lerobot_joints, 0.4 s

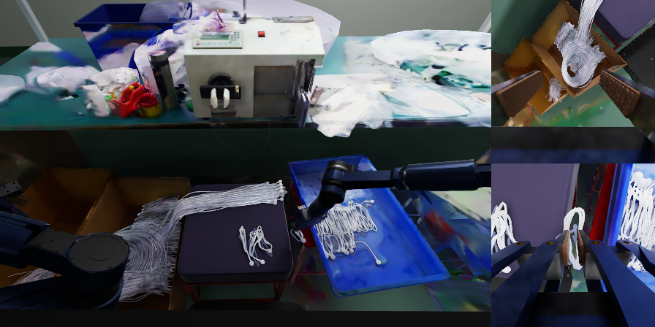R joints -29 69 -67 65 45 55, 455 -197 -170, 22 8 -97, 23 -97 -3, 10. L joints 25 137 146 45 -108 -61, 324 527 146, 30 0 -95, -64 -75 -20, 75. Torso joints 60. Base. Camera 21 1 651, 69 0 -73, 0 -100 0
{"right_j1.pos": -29.3, "right_j2.pos": 69.4, "right_j3.pos": -66.8, "right_j4.pos": 64.8, "right_j5.pos": 44.9, "right_j6.pos": 54.9, "right_grip.pos": 13, "left_j1.pos": 25.3, "left_j2.pos": 137.2, "left_j3.pos": 145.7, "left_j4.pos": 44.7, "left_j5.pos": -107.9, "left_j6.pos": -61.3, "left_grip.pos": 99, "t1.pos": 60.0, "forward.pos": 0.0, "left.pos": 0.0, "turn_left.pos": 0.0}

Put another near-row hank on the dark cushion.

{"right_j1.pos": -28.4, "right_j2.pos": 84.5, "right_j3.pos": -56.8, "right_j4.pos": 61.6, "right_j5.pos": 47.2, "right_j6.pos": 59.4, "right_grip.pos": 0, "left_j1.pos": 25.3, "left_j2.pos": 137.2, "left_j3.pos": 145.7, "left_j4.pos": 44.7, "left_j5.pos": -107.9, "left_j6.pos": -61.3, "left_grip.pos": 99, "t1.pos": 60.0, "forward.pos": 0.0, "left.pos": 0.0, "turn_left.pos": 0.0}
